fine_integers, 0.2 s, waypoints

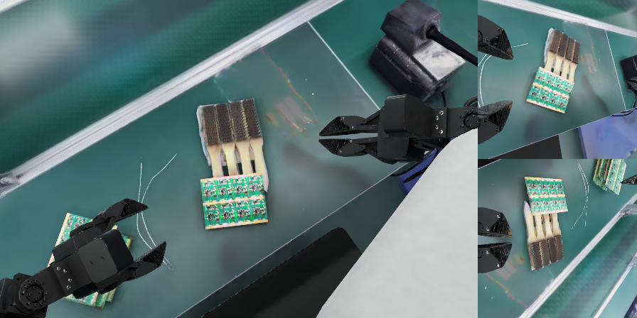R 307 -180 154, 54 45 -71, 77 -60 20, 6. L 334 146 147, 13 -65 -75, -97 7 -23, 58. Camera 172 82 859, 25 -16 -96, -54 -84 0
30714,-18022,15370,-24371,-13125,-11217,578,33406,14556,14731,17190,-20171,8853,5833

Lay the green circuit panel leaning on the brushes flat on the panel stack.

29146,-13103,11621,-23804,-14326,-10608,504,34726,10354,11363,14773,-21812,7840,5806
